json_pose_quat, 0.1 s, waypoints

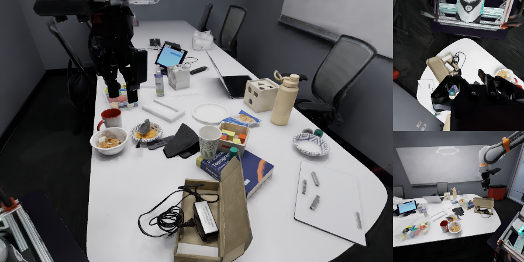R 329 46 420, -12 -14 -98, -15 98 -12, 56. Camera 125 -336 634, 61 53 -59, 67 -74 3
{"arm": {"position": [0.329, 0.046, 0.420], "rotation": [0.065, 0.070, -0.993, 0.067], "gripper": 0.056}}

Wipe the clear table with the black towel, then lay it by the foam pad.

{"arm": {"position": [0.402, 0.085, 0.370], "rotation": [0.063, 0.034, -0.996, 0.056], "gripper": 0.035}}
